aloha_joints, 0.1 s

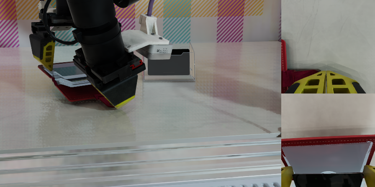R joints 51 148 140 -80 -1 26, 313 90 47, 0 4 -100, 43 -90 -3, 84. L joints -63 96 45 -18 -10 6, 176 19 13, 31 -24 -92, -89 -42 -19, 0. Camera -373 65 197, 94 -14 -30, -14 -99 0
[-1.107, 1.678, 0.793, -0.316, -0.179, 0.104, 0.00, 0.896, 2.591, 2.442, -1.389, -0.013, 0.459, 0.91]

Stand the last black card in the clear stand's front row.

[-1.108, 1.713, 0.780, -0.326, -0.160, 0.105, 0.00, 0.884, 2.634, 2.450, -1.353, 0.025, 0.464, 0.86]
